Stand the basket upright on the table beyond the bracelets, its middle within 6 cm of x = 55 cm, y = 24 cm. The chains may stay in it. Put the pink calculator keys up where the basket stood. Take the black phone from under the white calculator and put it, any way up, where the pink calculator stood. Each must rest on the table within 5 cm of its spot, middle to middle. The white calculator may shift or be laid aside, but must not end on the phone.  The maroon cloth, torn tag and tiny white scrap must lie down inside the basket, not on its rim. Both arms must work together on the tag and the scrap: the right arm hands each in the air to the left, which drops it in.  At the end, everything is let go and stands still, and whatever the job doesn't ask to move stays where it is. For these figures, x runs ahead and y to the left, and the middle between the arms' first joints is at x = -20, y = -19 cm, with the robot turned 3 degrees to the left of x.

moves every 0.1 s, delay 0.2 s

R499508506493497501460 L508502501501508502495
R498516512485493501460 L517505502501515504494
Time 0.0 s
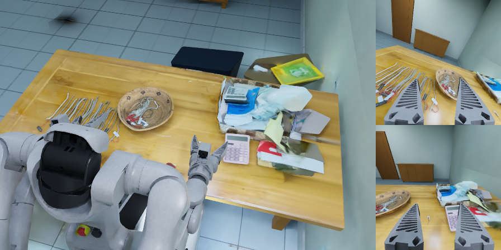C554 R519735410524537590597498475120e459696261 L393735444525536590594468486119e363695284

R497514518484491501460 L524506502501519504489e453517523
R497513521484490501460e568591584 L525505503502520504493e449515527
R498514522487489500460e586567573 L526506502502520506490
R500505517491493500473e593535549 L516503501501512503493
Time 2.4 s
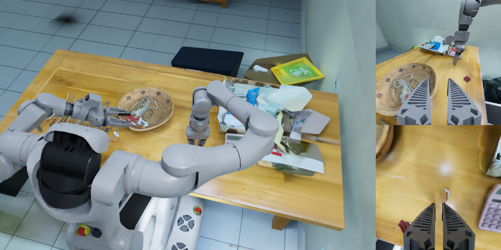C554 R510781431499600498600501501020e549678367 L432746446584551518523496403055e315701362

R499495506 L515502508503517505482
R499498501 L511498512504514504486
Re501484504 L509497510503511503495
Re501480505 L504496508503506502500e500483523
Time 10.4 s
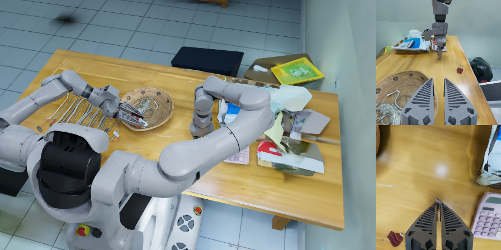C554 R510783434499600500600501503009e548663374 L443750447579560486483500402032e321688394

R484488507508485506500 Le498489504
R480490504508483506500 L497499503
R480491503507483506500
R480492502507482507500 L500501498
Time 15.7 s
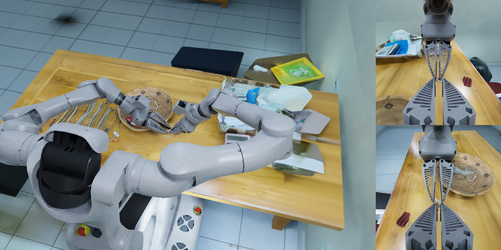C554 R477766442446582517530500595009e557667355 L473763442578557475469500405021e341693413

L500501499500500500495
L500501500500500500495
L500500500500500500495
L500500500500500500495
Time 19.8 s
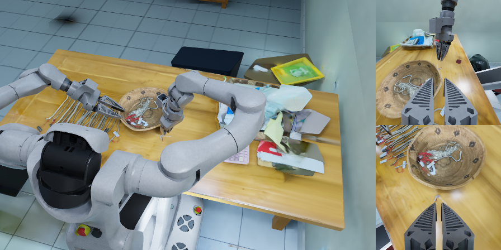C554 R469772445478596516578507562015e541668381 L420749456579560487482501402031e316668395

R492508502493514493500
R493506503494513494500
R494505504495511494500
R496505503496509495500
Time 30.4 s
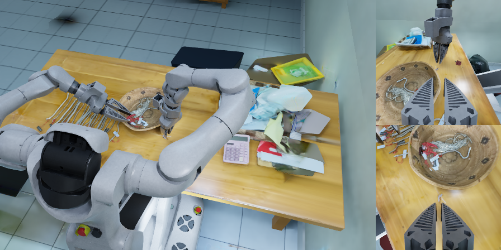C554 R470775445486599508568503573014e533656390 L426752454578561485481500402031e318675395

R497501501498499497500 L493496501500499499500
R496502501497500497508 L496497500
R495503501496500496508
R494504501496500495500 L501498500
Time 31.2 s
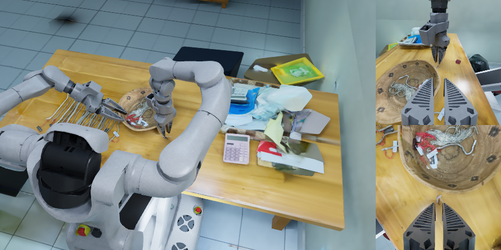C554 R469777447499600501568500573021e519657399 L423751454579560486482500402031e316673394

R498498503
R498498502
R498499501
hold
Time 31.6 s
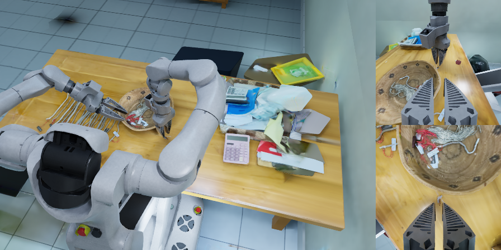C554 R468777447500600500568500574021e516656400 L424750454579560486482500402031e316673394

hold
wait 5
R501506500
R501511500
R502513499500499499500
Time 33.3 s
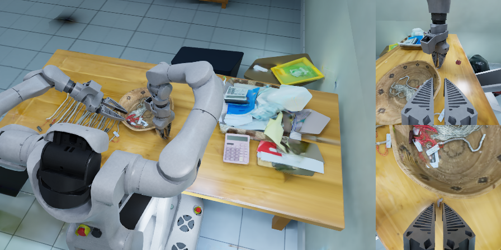C554 R467783447499600501567500574021e515657401 L424750454579560486482500402031e317673394

R503505500
R502504499
R502503499
R502503499
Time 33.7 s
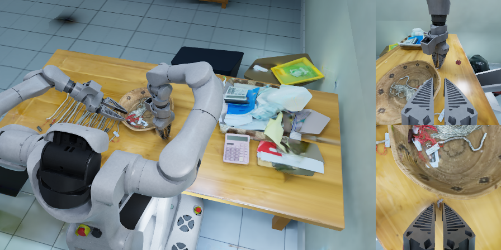C554 R468784447499600501567500574021e514658401 L424750454579560486482500402031e317673394

R502503499
R502503499
R502502500
hold
hold
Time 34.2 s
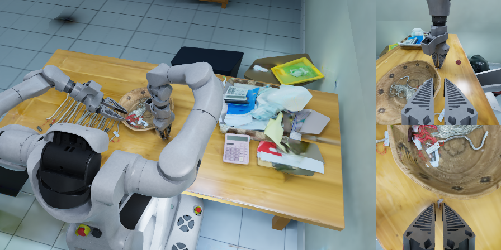C554 R468785447499600500567500574021e514658401 L424750454579560486482500402031e317673394

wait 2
R500501500
R500502500
R500502500
R500502500
hold
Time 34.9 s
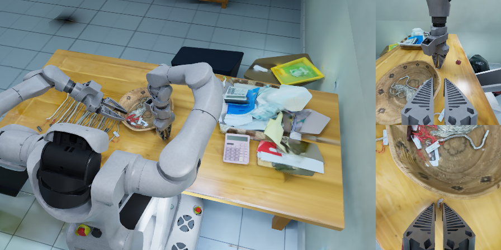C554 R468785447500600500567500574021e514659401 L424750454579560486482500402031e317673394

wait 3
R500501500500500500495
R500501500500500500495
R501501500500500500495
R501501501500500500495
R501501501500500500495
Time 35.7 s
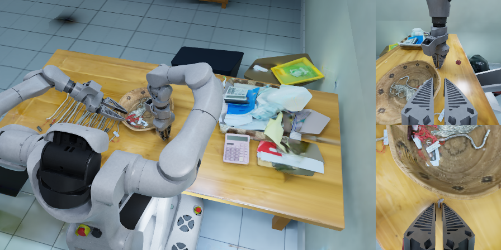C554 R468785447499600500567500574017e514659401 L424750454579560486482500402031e317673394

R500500500500500500495
R500500500500500500495
R500500500500500500495
R500500500500500500495
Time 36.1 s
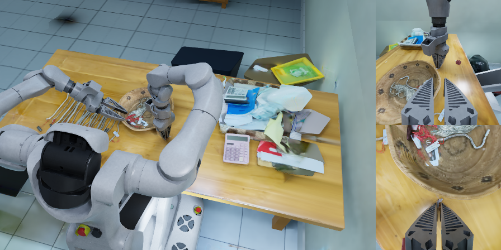C554 R468786447499600500567500574009e514659401 L424750454579560486482500402031e317673394

R500500500500500500495
R500500500500500500509
hold
hold
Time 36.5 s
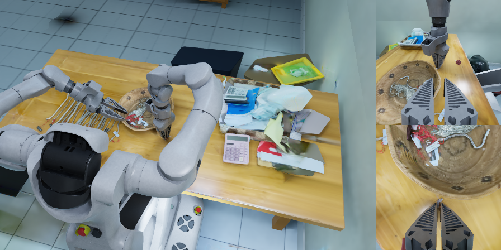C554 R468786447499600500567500574009e514659401 L424750454579560486482500402031e317673394

hold
R500497500
R500494500
R500495500
R500496501
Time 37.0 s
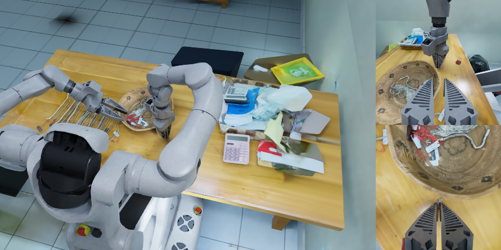C554 R468785447499600500567500574009e514659401 L424750454579560486482500402031e317673394

R500497500
R500497500
R500497500
R499497500
R499498499
R498498500
hold
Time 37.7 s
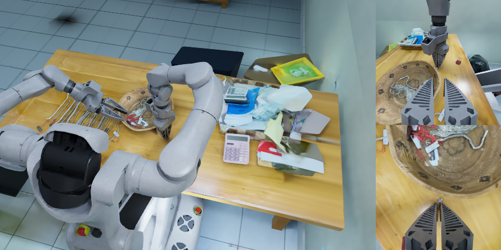C554 R468785447500600500567500574009e515658401 L424750454579560486482500402031e317674394

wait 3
R502486499502497503500 L514503497500502500500
R504472498504495506500 L529506494
R504477502504496505500 L525501495
R505486501505495507500 L525501496501502498500
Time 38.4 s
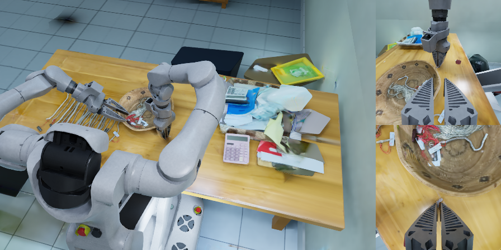C554 R469779446496600502564501577009e520655398 L428752453578560484481500402031e318676396

R506490499506492511500 L531504495501503499500
R507493497504495508500 L525501496
R507493497505495508500 L526499497500502499500
R508492497507491511500 L531504495500503499500
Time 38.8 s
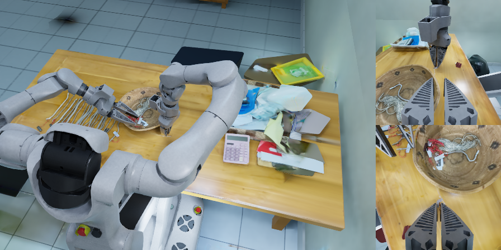C554 R470775446486599507558503581009e531651392 L437754451578560482478500402031e321681398

R506494496504494509500e528504474 L525501497
R506493497504495509500e526507472 L525501498501502498500
R506492496506492511500 L531505496500502499500e515506514
R505496493504495508500 L524501497e511501512
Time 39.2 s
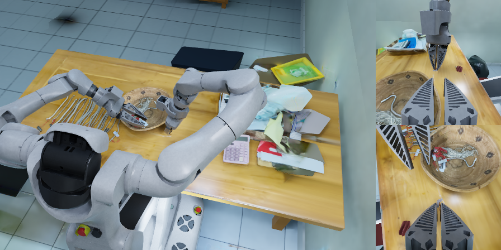C554 R472772445473595513549503587009e542650382 L447755448578559479474500403031e325685402

R504493497504495508500 L522496502501501499500
R505494496505493509500 L524500499500502499500
R506494496504494508500 L524502497
R503496497502497505500 L515500499
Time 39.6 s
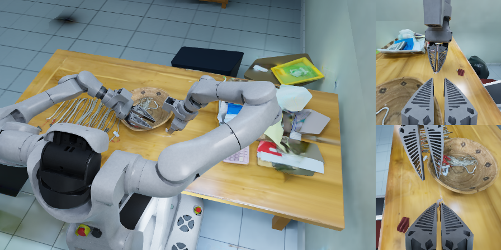C554 R474769444460590516541502591009e550653371 L456757446578559477472500404031e330688406

R503497498502497504500 L512501499501501499500
R504498497503497504500 L512501499
R504499498503497504500 L513500499e506498507
R503499497502497503500 L511500500e506496507
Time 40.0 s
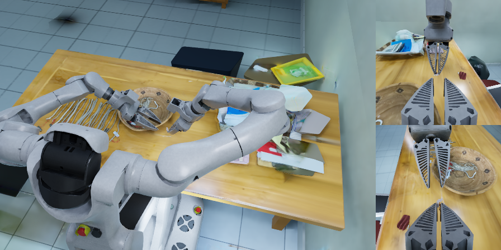C554 R475767443452586517535501594009e554654364 L463758445578558475470500405031e334690409

R503500497501498503500 L508497502500501499500
R503501496 L507498501
R503503495500498502500 L507498499
R502503495501497502500 L507499499
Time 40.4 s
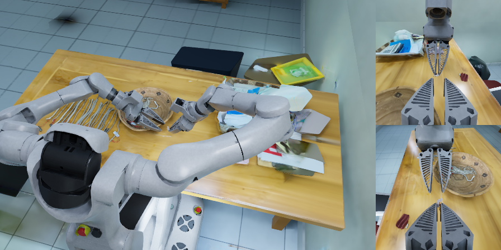C554 R476765443448583518533500595009e556656360 L466759445578558475469500405031e336690411

R502503496 L506501499
R502503495500499501500 L505501500
R502503495 L503500501
R501504496 L502500502e500496503
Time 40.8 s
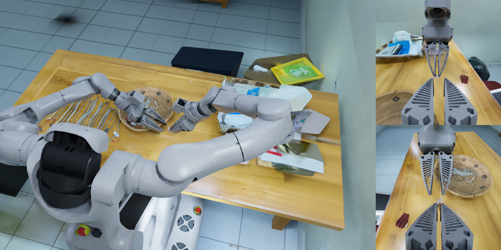C554 R476765443446582518530499595009e556656359 L468759444578558474469500405031e338690412

R501504496 Le500495503
R501504496 L500497503
R500504496 L500497502
R500503497 L501498500
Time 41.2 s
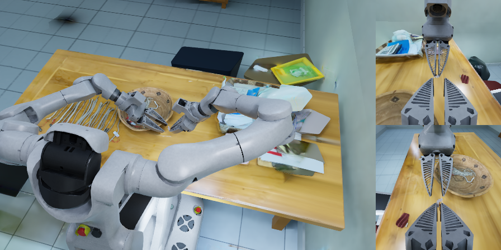C554 R477765443445582518530499595009e556656359 L469760444577558474469500405031e338690412

R500502498 L501498500
hold
hold
hold
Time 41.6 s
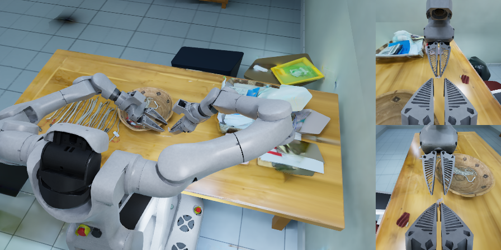C554 R477766442445582518530499595009e556657358 L469759444578558475469500405031e338690412

hold
L504503500502498499500
L508505499504495499500
L507506497503495499500
L503508497502496500500
L503507499502496500500
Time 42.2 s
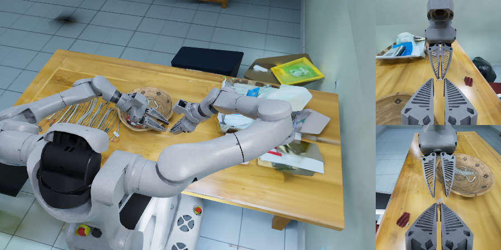C554 R477766442445582518530499595009e556657358 L471759444580557480473504404031e336690411

L503506499502497500500
L501506499
L501506500
L502505501
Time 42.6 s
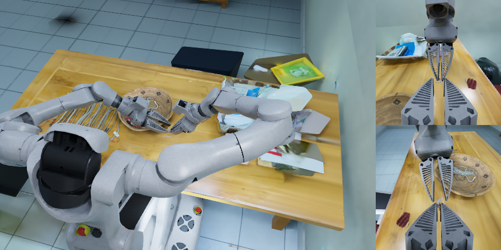C554 R477766442445582518530499595009e556657358 L473761444581556485477507403031e335692409

L502505500
L500504501501499501495
L499504501501499501495
L499503501500500501495
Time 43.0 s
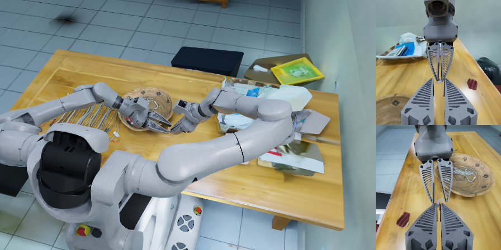C554 R477766442445582518530499595009e556657358 L474762443581556485478507403031e336693409

L499503502500499501495
L498503502500499501495
L499502500500500500495
L499501501500500500495
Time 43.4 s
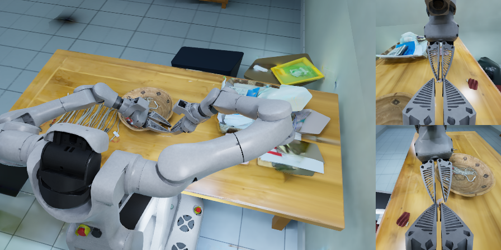C554 R477766442446582518530499595009e556657358 L474762444581557486478507403022e335693409

L500500500500500500495
L500500500500500500495
L500500500500500500495
L500500501500500500495
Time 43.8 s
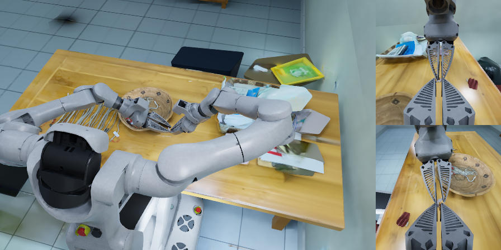C554 R477766442446582518530499595009e556657358 L474762444581557486478507403017e335693408

L500500500500500500509
hold
hold
hold
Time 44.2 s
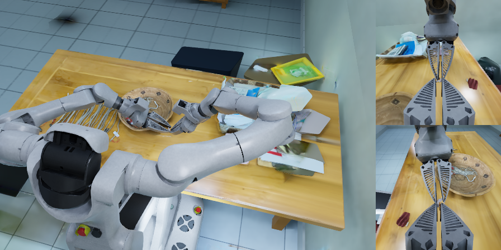C554 R477766442446582518530499595009e556657358 L474762444581557486478507403017e335693408

R500499500500500501528
R500499500500500501528
R501500501500500500515
R502501501
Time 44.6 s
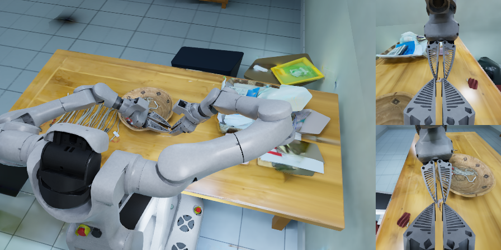C554 R476766442445582517530500595027e556657358 L474763444581557486478507403017e335693408

hold
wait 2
R503505491499502496500 L488494507
R505510483497504493500 L476489515
R506510480496505492500 L471487517
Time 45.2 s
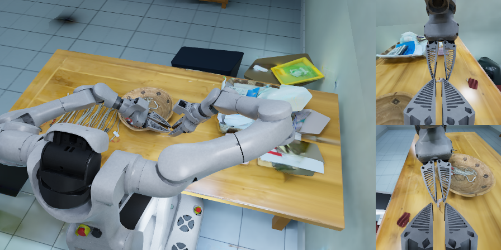C554 R477767441447583517531500595035e556656358 L472762445581557486478507403017e335692408

R503508480496505491507 L474492523
R499506479495505490507 L478497529
R496505478495505489500 L480498533
R497501488497503492500 L488497521
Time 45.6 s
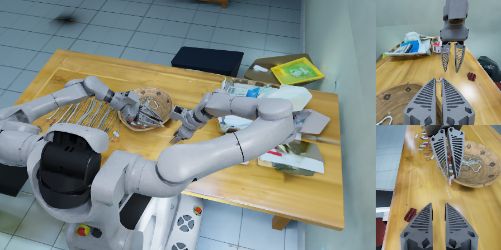C554 R478771433457589516538502593040e556654359 L463759452581557486478507403017e332688408

R498502486497503492511e495500512 L488501521501500501500
R497503483496505491511e492502517 L484504525500499501500
R496509473494505490506 L482504530500499501500
R496509473494505488500 L483512527500497504500
